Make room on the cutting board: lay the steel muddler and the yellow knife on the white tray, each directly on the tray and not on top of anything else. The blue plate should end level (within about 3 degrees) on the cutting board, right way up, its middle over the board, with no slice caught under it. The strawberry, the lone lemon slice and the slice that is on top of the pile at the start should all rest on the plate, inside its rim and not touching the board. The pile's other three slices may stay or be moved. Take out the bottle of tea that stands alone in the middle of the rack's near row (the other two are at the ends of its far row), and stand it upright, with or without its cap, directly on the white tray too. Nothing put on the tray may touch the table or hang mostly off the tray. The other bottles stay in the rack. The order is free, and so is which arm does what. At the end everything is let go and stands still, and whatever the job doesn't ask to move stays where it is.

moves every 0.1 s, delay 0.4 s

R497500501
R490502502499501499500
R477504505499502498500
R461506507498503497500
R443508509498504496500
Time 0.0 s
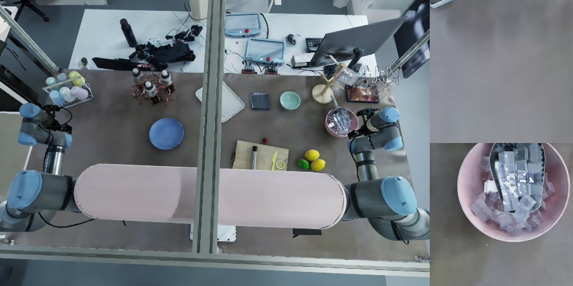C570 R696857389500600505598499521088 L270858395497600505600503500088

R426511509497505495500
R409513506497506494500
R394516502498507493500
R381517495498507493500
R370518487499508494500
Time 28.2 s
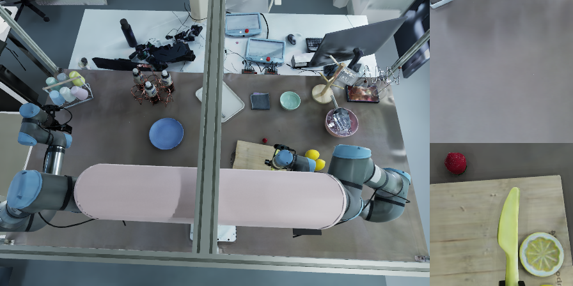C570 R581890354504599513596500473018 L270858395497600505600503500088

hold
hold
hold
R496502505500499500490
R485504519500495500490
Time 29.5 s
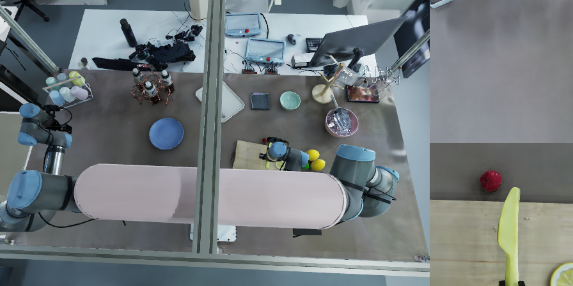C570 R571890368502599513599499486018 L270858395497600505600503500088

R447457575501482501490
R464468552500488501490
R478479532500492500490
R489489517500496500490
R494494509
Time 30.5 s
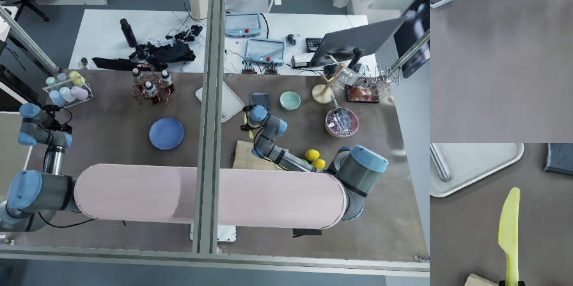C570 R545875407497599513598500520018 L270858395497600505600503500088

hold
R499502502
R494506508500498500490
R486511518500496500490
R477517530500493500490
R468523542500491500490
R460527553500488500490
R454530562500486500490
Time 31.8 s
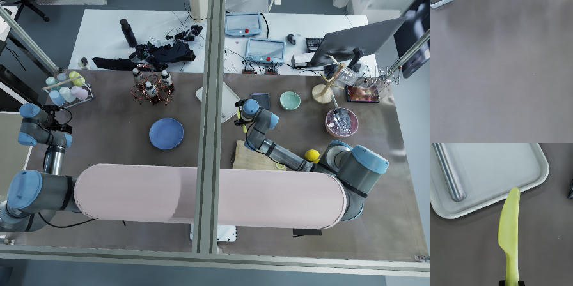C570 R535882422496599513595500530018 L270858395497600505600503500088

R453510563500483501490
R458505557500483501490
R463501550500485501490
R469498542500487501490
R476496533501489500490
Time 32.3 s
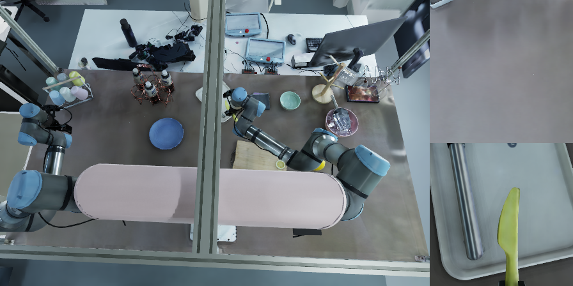C570 R520890444494599512588500547018 L270858395497600505600503500088

R483496523501492500490
R489497515501495500490
R493498508500497500490
R496498504
R498498502
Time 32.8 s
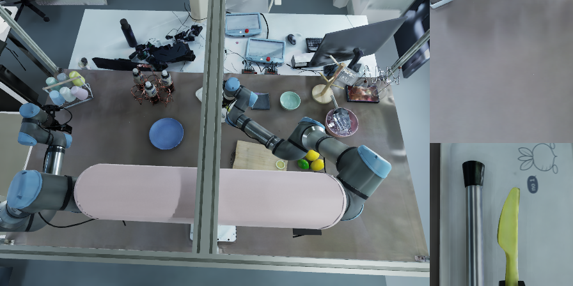C570 R510891458492599511580500559018 L270858395497600505600503500088

R499499501
hold
hold
hold
hold
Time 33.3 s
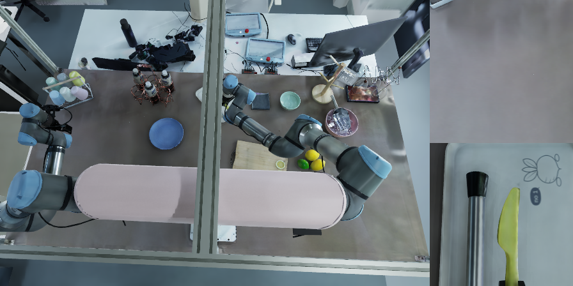C570 R509890461492599510578500562018 L270858395497600505600503500088

R500505500 L500500500500500500460
R500512500 L500500500500500500460
R500517500 L500500500500500500460
R500522500
R499525499 L500500500500500500460
R499521498 L500500500500500500472
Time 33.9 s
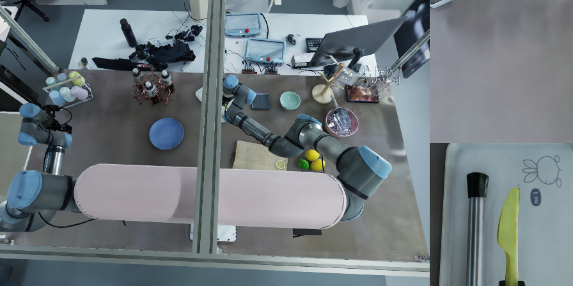C570 R508890461492599510578500562018 L270858395497600505600503500088

R499520498 L500500500500500500482
R499519498 L500499500500500500482
R499516498 L500499500500500500494
R499514498
R499510498500500500514
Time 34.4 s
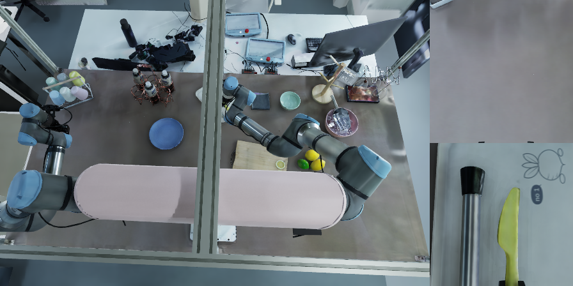C570 R509896462492599511578500562018 L270858395497600505600503500042

R499507497500500500510
R498501497500500500510
R498496497500500500510
R499492498
R500491497
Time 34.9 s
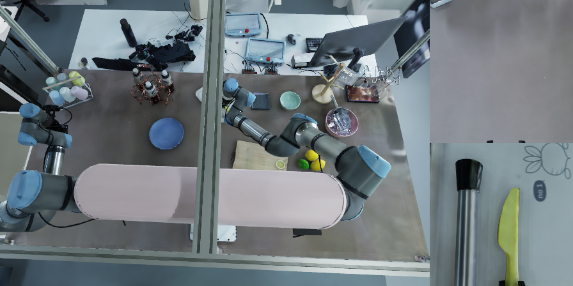C570 R509899462492599511578500562018 L270858395497600504600503500030

R502491498
R502491499
R503491500
R502492499
R502493499
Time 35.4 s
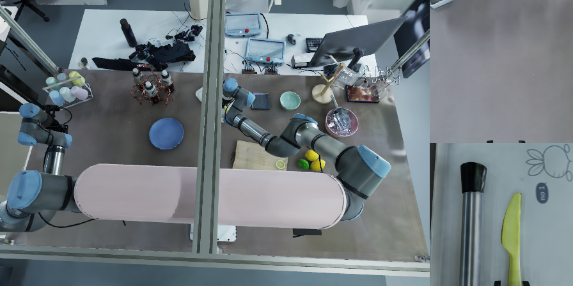C570 R508898462491599511578500562027 L270858395497600505600503500030

R502495499
R503496499500500500530
R503496499500500500530
R503496499500500500530
R503497499500500500530
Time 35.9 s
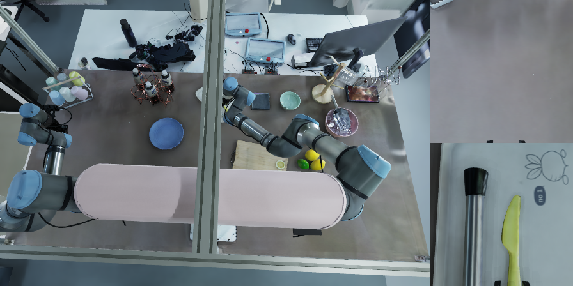C570 R508895462491599511578500562027 L270858395497600505600503500030

R502497500500500499515
R502497500
R502497500
R502497500
R502497500 L500500500
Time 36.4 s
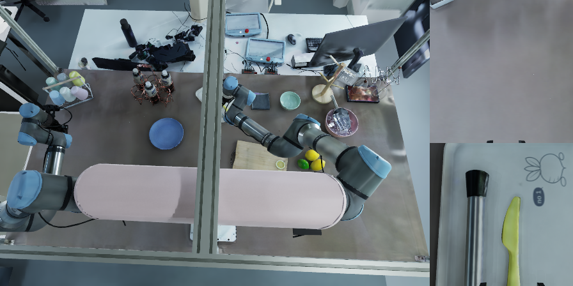C570 R508893462491599511578500563057 L270858395497600505600503500030

R502497500
R502497500
R503498499
R503498499
R503498499
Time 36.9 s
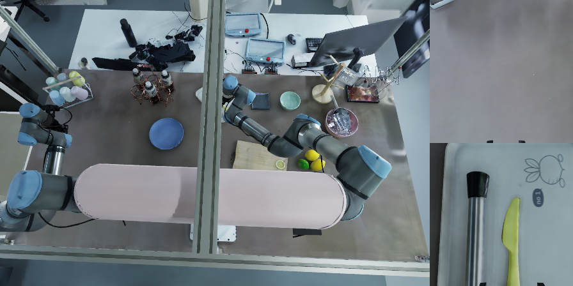C570 R508892462491599511578500563058 L270858395497600505600503500030

R503499499
R502499500
R502500500
R502501500
R502501499
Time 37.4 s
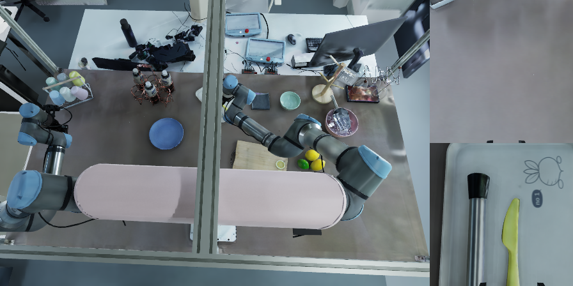C570 R508891461491599511578500563058 L270858395497600505600503500030

R502501499
R502501499
R502501499
R502501500
hold
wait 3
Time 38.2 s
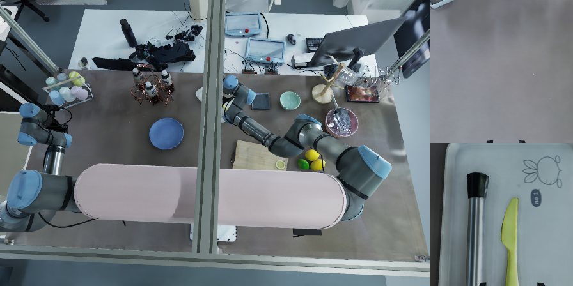C570 R508890461492599511578500563058 L270858395497600505600503500030

R502500500
R507500498499502500500
R517501495499505500500
R528500490498508500500
R540499485498511500500
R553497479497513500500
R564494472496516499500
R573490465496518499500
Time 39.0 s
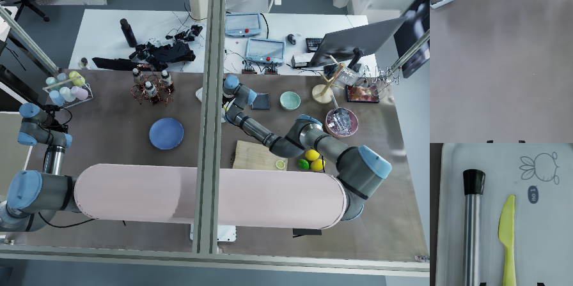C570 R510891461492599511579500561058 L270858395497600505600503500030

R581485457496520499500
R587480449496522499500
R591474442496523498500
R593469435495524498500
R592463429495524498500
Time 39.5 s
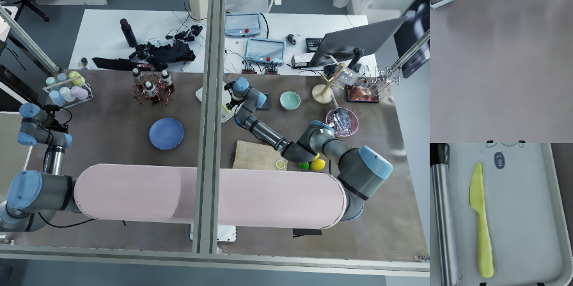C570 R526890454494599508587501549058 L270858395497600505600503500030

R590459424495523498500
R585456421496523499500
R579454421496521499500
R571454423497520499500
R562456429497518499500
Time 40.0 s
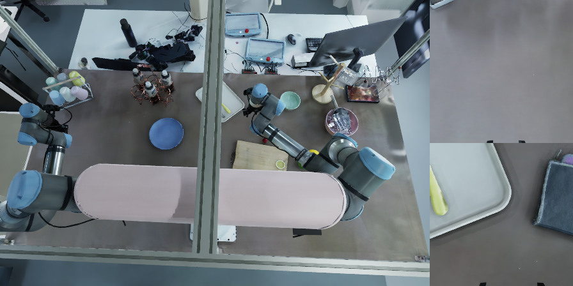C570 R553882436497600505596501527058 L270858395497600505600503500030

R552460437498516499500
R541467448498513499500
R530475461499509499500
R519484475499506499500
R510490485499503499500
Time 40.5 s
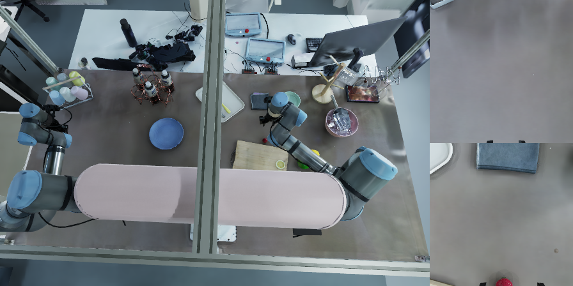C570 R575869412499600501600501506058 L270858395497600505600503500030

R505495492
R501497496
R500499498
hold
hold
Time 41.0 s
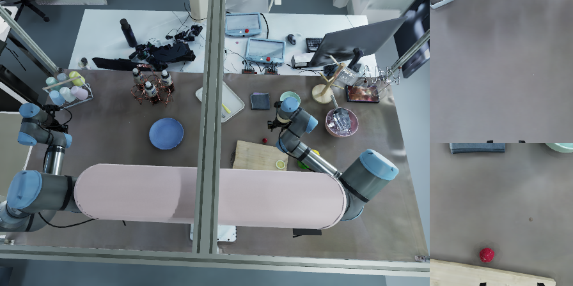C570 R584862401500600500600500496058 L270858395497600505600503500030

hold
L503500503
L510503511501500499500
L523507524503500498500
L540513538505501496500
L559520551506501494500
L579526560507502491500
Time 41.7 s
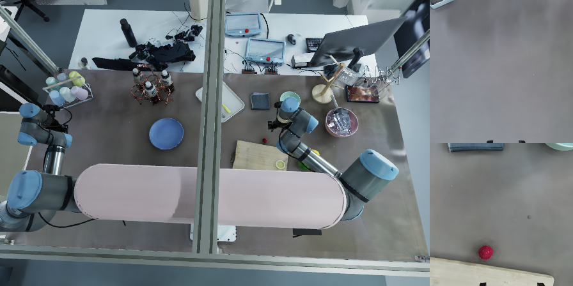C570 R584862400501600500600499496058 L271858395497600505600503500030

L599531564507502488500
L618536562507502485500
L596529546505502487500
L608531538503502485500
L619533529501503483500
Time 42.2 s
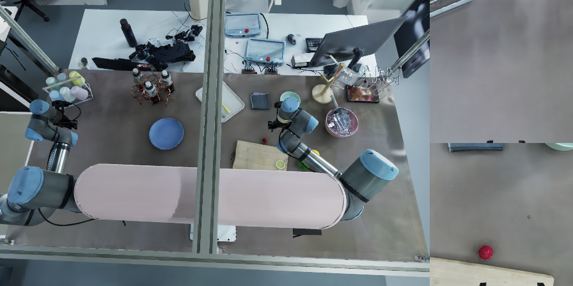C570 R584862400501600500600499496058 L284862407502600509600498499030

L597526520500502486500
L610529513498502483500
L619530504496503482500
L630532494494503479500
L604526492495503484500
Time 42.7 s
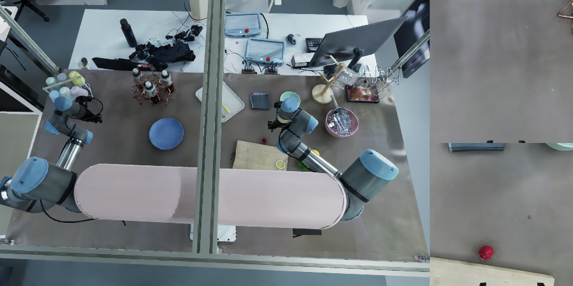C570 R584862400500600500600500496058 L317871420517598514599483497030

L602524484493503483500
L596522478492503484500
L591520474491503485500
L581517473491503487500
L562513477493502490500
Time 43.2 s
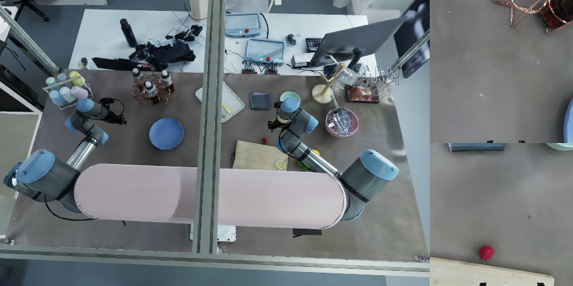C570 R584862400500600500600500496058 L351880421535593509594466495030

L541508484495502493500
L524505490497501496500
L512503494
L506502497
L503501498
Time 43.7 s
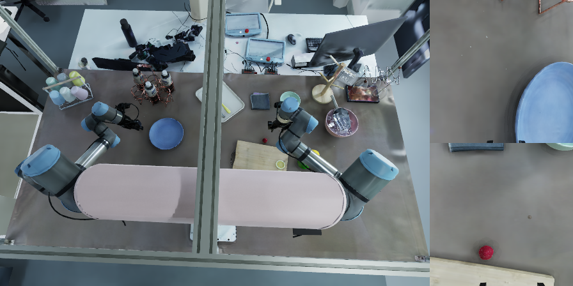C570 R584862400500600500600500496058 L376886413548588500588452496030

L502500499
hold
hold
hold
hold
